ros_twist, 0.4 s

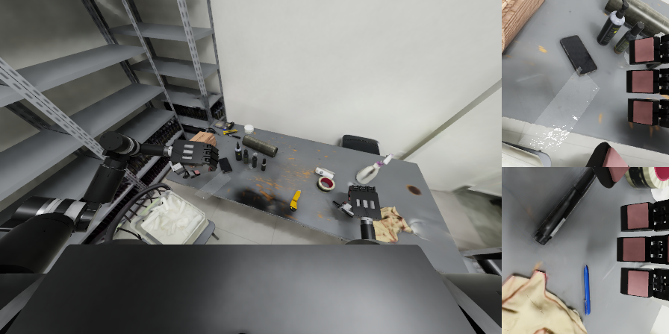R 461 -588 98, 77 40 -49, 48 -88 2, 40, tips -23 93 159, -33 131 159, -39 154 137, -35 171 109. L 548 236 272, -59 -42 -69, -72 66 20, 52, tips -23 -98 157, -27 -151 165, -32 -172 141, -32 -191 113. Base. Camera 113 -3 867, 61 -1 -79, 0 -100 1

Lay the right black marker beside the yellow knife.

right_twist: {linear: {x: 0.000, y: 0.000, z: 0.000}, angular: {x: 0.00, y: 0.00, z: 0.00}}
right_gripper: {position: 0.039}
right_thumb: {thumb_x: 0.000, thumb_y: 0.000, thumb_z: 0.000}
right_index: {index_x: 0.000, index_y: 0.000, index_z: 0.000}
right_middle: {middle_x: 0.000, middle_y: 0.000, middle_z: 0.000}
right_ring: {ring_x: 0.000, ring_y: 0.000, ring_z: 0.000}
left_twist: {linear: {x: 0.000, y: 0.000, z: 0.000}, angular: {x: 0.00, y: 0.00, z: 0.00}}
left_gripper: {position: 0.052}
left_thumb: {thumb_x: 0.000, thumb_y: 0.000, thumb_z: 0.000}
left_index: {index_x: 0.000, index_y: 0.000, index_z: 0.000}
left_middle: {middle_x: 0.000, middle_y: 0.000, middle_z: 0.000}
left_ring: {ring_x: 0.000, ring_y: 0.000, ring_z: 0.000}
cmd_vel: {linear: {x: -0.006, y: 0.026}, angular: {z: 0.094}}
